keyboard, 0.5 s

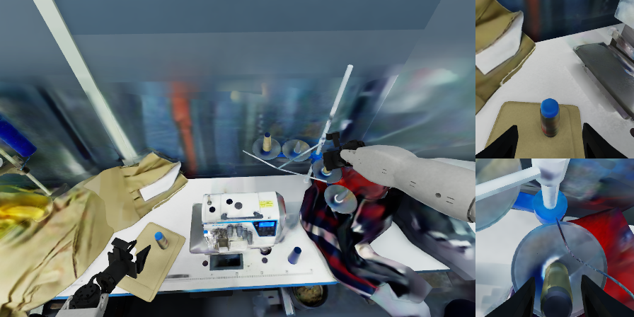R 373 722 609, 1 85 53, 98 -11 15, 40. L -330 808 303, 32 41 85, 94 0 -35, 55. Base. Camera 1001, 0 75 66, 100 0 0

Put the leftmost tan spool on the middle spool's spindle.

R> a12 r90 s8
